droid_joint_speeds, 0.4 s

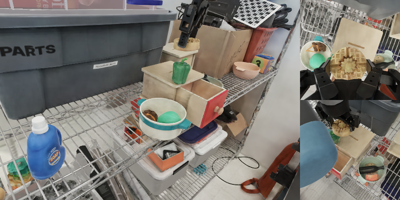R joints -198 -62 88 -125 -86 -40, 698 -73 224, 16 2 -99, 36 -93 4, 67. Camera 360 371 346, 62 -60 -51, -65 -75 9

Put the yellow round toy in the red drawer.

[-0.09, -0.20, 0.18, 0.29, -0.15, -0.71, 0.68]
